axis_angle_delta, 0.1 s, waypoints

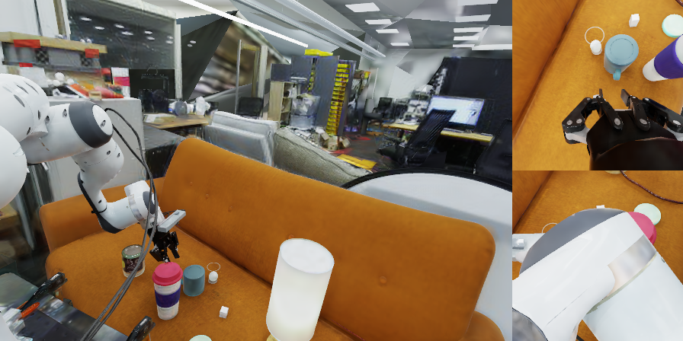R 601 153 79, 7 -45 -89, -99 -12 -2, 48. Camera -60 -426 791, 88 34 -34, 38 -92 8

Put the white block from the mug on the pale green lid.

position: -0.2 1.7 0.6; rotation: 0.97 0.24 -0.08 7.0; gripper: 4.9
